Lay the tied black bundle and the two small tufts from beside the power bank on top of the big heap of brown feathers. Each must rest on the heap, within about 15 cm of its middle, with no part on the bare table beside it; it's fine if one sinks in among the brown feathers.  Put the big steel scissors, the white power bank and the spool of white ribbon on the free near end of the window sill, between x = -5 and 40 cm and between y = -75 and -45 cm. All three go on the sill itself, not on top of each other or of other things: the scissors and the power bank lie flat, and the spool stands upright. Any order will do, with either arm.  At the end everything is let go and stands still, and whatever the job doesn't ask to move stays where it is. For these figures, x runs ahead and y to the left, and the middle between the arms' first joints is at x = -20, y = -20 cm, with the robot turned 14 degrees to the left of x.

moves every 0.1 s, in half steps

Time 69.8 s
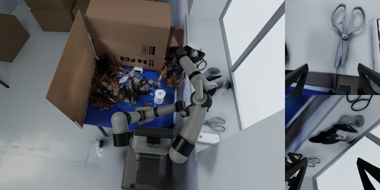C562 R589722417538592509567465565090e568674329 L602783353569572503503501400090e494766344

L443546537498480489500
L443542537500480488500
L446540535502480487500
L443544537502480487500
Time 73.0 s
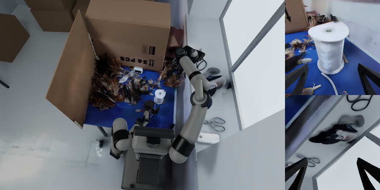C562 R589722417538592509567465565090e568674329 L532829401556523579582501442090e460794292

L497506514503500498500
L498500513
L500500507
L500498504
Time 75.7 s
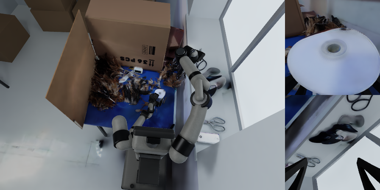C562 R589722417538592509567465565090e568674329 L541830419557523579581500441078e473794309

L505414501
L505392501
L504400502e495502489
L503422501e500502493
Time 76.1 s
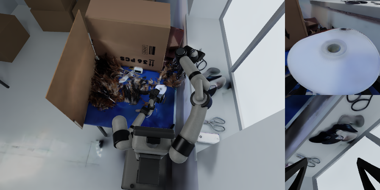C562 R589722417538592509567465565090e568674329 L541813420557521579581500442078e470794308

L505460497
L507482496
L503494498
L503492498
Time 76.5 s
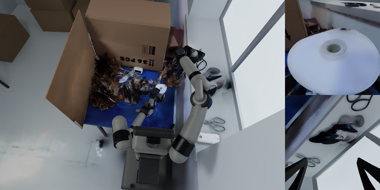C562 R589722417538592509567465565090e568674329 L542811419557522579581500442078e470794307

L503492498
L502494499
hold
hold
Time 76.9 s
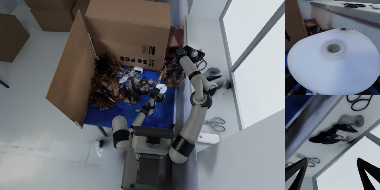C562 R589722417538592509567465565090e568674329 L542810419557521579581500441078e470794307

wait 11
L522478494501510502490
L546456486501522502490
L568428482502532499490
L573416481502534499490
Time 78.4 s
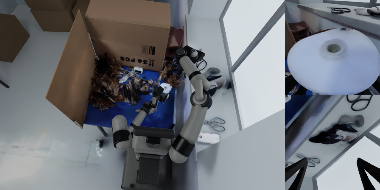C562 R589722417538592509567465565090e568674329 L552801416569522569571500429078e469792312

L576414479502538499490
L578416478502538499490
L576416479502536499490
L580412477502538499490
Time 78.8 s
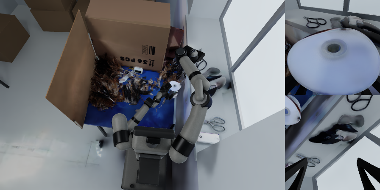C562 R589722417538592509567465565090e568674329 L567785411585522548550500413078e470788323

L580412477502538499490
L581416479502536499490
L586426471500538500490
L587430466500538500490
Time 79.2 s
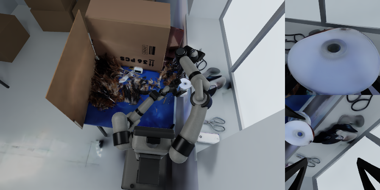C562 R589722417538592509567465565090e568674329 L584769405595522525525501403078e475780335

L576444467500532500490
L568456470499528498490
L564468470497526499490
L538480481500516500490
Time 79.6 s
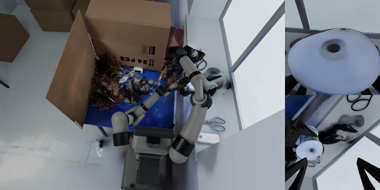C562 R589722417538592509567465565090e568674329 L596762399597522507507500400078e483773343

L541480475501514497490
L555488467499520498490
L568488454500526500490
L541484475501514497490
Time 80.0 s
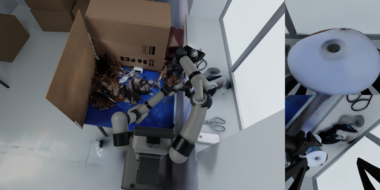C562 R589722417538592509567465565090e568674329 L606761393597522494494500400078e488769346

L536492475501510497490
L548512464500514500490
L560520452498518501490
L538504470500512500490
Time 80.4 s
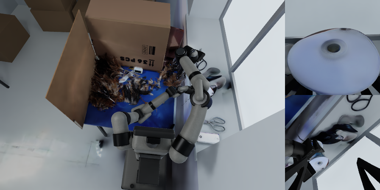C562 R589722417538592509567465565090e568674329 L615763385596522485485499401078e493767346

L534504475502510499490
L545514466502512499490
L553526453498514501490
L534512467499510498490
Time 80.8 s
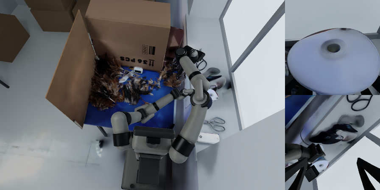C562 R589722417538592509567465565090e568674329 L623767378595522478477500403078e499764345

L534512475499508498490
L539522472499510498490
L540524466500512500490
L526512477499508498490
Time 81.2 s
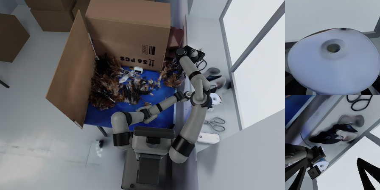C562 R589722417538592509567465565090e568674329 L629771373594522472472500404078e504763344

L518510487
L517516490
L514522492
L510516494
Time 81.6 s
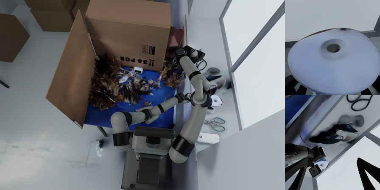C562 R589722417538592509567465565090e568674329 L632775371593521471470500404078e506762344

L508510498500502500490
L509506499e506486506
L508508498
L506510499
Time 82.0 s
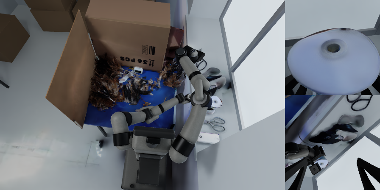C562 R589722417538592509567465565090e568674329 L632777371593522470470501405078e507761344

L510510496
L508508498
L506502499499498498514
L504502502500498500513
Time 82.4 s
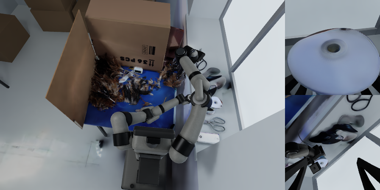C562 R589722417538592509567465565090e568674329 L633779371593521470470500405083e508760344

L503500501500500500512
hold
L498510501
L499510503
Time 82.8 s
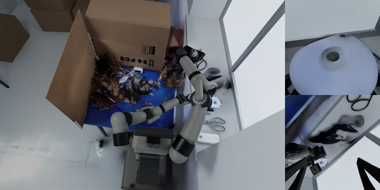C562 R589722417538592509567465565090e568674329 L634778370593521470469501405090e508760344

L498510501
L500504500
hold
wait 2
L472502508
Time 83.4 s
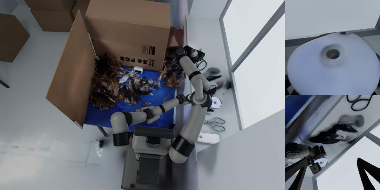C562 R589722417538592509567465565090e568674329 L633778371593521470470501405090e507761344

L445502517
L429508522
L425516523497498502500
L452508513
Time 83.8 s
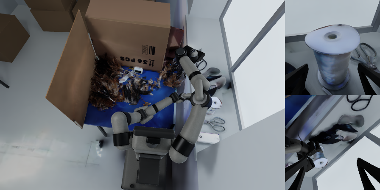C562 R589722417538592509567465565090e568674329 L621778375594521471470501404090e496766345

L457492514
L454476514
L454466517
L459482513
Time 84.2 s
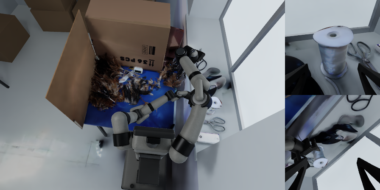C562 R589722417538592509567465565090e568674329 L613774377594520471471501404090e489768346

L475492506
L467482511
L452466513
L464476515
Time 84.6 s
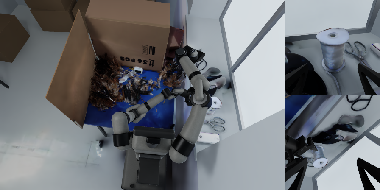C562 R589722417538592509567465565090e568674329 L606769380594520472471501404090e484768347

L487496506
L497502495
L499502494
L499502494
L499500494
L500502496
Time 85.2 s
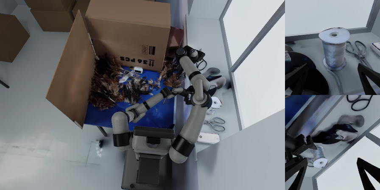C562 R589722417538592509567465565090e568674329 L605769380594521472471501404090e483768347

hold
hold
hold
hold
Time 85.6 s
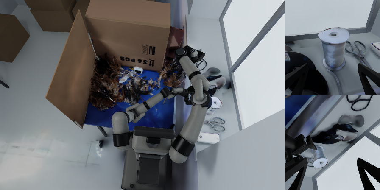C562 R589722417538592509567465565090e568674329 L606769380594521472471501404090e483768347

hold
hold
hold
hold
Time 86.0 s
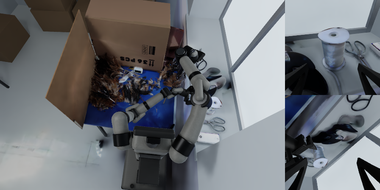C562 R589722417538592509567465565090e568674329 L606769380594520471471501404090e483768347

hold
hold
hold
hold
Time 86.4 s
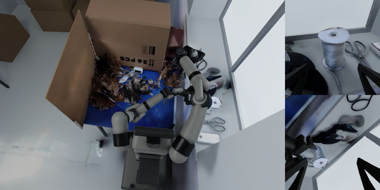C562 R589722417538592509567465565090e568674329 L606769380594520471471501404090e483768347

done
